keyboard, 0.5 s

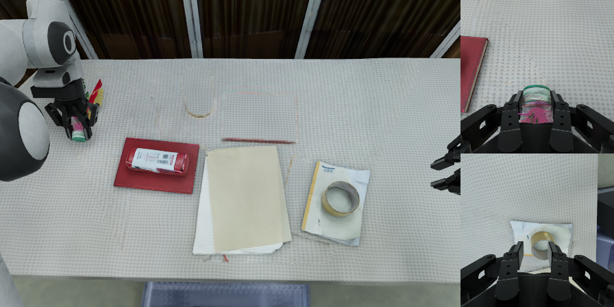R 413 599 231, -23 97 6, -24 0 -97, 33. L -409 785 421, 0 82 -57, -100 0 1, 34. Camera 835, 0 91 42, 100 0 0

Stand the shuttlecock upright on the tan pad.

L> r21
